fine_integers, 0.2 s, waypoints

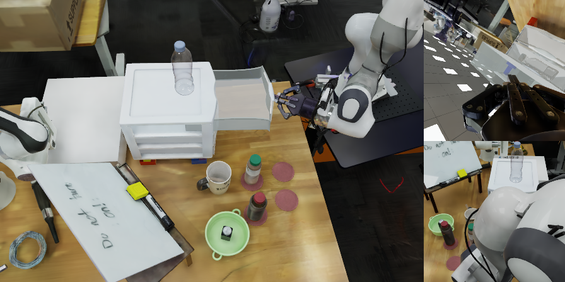R 425 49 257, 65 -75 -12, 58 60 -56, 1. Camera 888 728 1255, -16 -49 -86, -95 32 0
42501,4908,25745,2328,18021,-10642,65

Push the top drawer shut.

48093,4447,26055,2289,17834,-10457,25
